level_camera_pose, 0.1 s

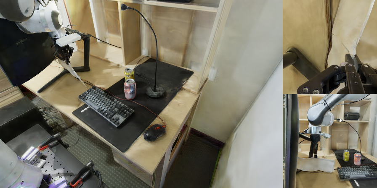R -478 464 861, 0 100 0, -55 0 -83, 9. Camera 627, 0 65 76, 100 1 0
R381616465500600500445500417009

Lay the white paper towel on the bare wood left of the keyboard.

R378626458500600500441500419000
